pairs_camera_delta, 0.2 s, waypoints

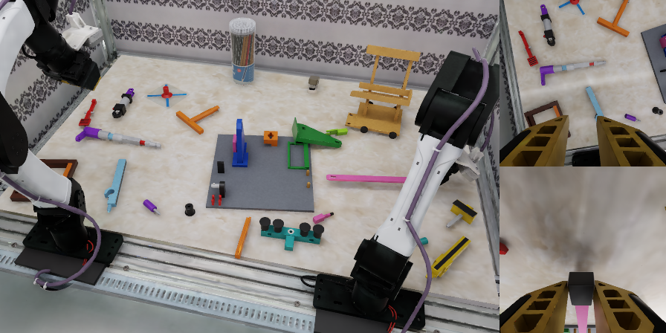R 400 30 997, -24 68 69, -7 70 -71, 22. L -347 -175 902, 17 37 91, 92 27 -28, 25. Camera 755, -1 -71 -70

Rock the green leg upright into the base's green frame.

R: position x=+4 y=+1 z=+7 rotation rx=+0.5 ry=+0.1 rz=-0.8 grip=-22 | L: position x=+0 y=+0 z=+0 rotation rx=+0.0 ry=-0.1 rz=+0.0 grip=+1
